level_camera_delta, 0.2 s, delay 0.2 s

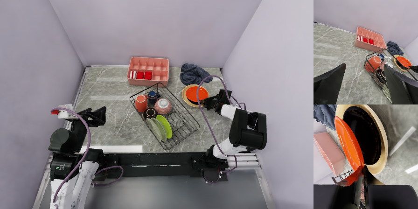R 324 790 507, -11 69 72, 27 71 -65, 5. L -264 554 306, 11 -3 99, 91 -41 -11, 86. Camera 857, 2 86 51, 100 -2 0

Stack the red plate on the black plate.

R500501511507503504495 L500500500500500500500
